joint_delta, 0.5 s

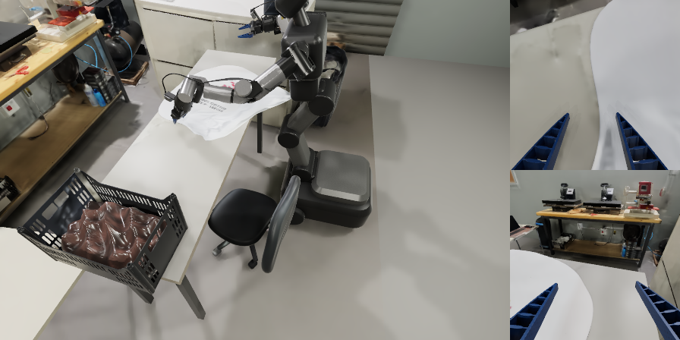R joints -9 -15 -43 -136 123 -76 64, 439 -325 223, 94 23 -25, 25 -97 3, 101. L joints -55 48 -12 -48 -119 -70 -64, 580 386 39, 48 -16 -87, -30 -95 1, 62. Camera -143 1451 1016, 18 -63 -76, -97 -26 -1

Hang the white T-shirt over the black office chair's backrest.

L511495494480489502479499
